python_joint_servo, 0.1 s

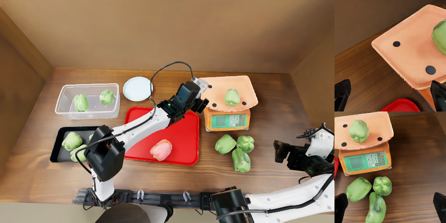R joints -76 65 77 -80 -45 -61, 169 -420 312, 76 -7 -64, -10 -100 -1, 95. L joints -43 112 90 -9 -11 3, 431 -131 223, 73 -46 -51, -58 -80 -11, 91. Camera -4 -12 845, 48 2 -88, 3 -100 0
right.servo_j([-1.322, 1.131, 1.342, -1.392, -0.788, -1.058])
right.gripper.move(0.095)
left.servo_j([-0.753, 1.958, 1.566, -0.160, -0.194, 0.055])
left.gripper.move(0.091)

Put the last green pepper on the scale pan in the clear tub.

right.gripper.move(0.096)
left.servo_j([-0.865, 2.124, 1.775, -0.117, -0.236, -0.023])
left.gripper.move(0.093)
